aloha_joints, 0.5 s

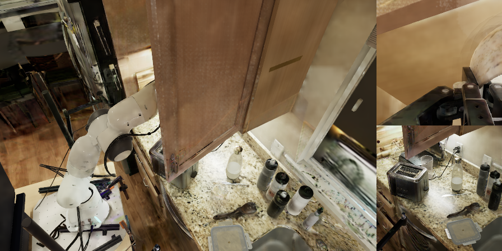R joints -23 25 40 -64 -28 119 28, 800 44 557, 57 -4 -82, 20 97 9, 8. Camera 258 -706 1340, 24 63 -74, 93 -36 0
[-0.409, 0.438, 0.704, -1.120, -0.484, 2.082, 0.492, 0.09]

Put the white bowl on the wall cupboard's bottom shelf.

[-0.408, 0.424, 0.702, -1.178, -0.494, 2.145, 0.505, 0.01]
